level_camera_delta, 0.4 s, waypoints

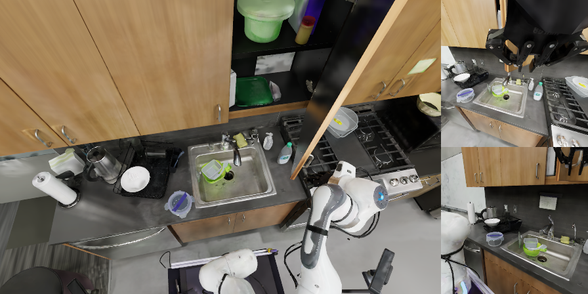R 380 912 437, -28 78 56, 90 1 44, 26. Camera 1576, 0 84 55, 100 0 0

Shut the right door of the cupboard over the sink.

R482501511500501500474
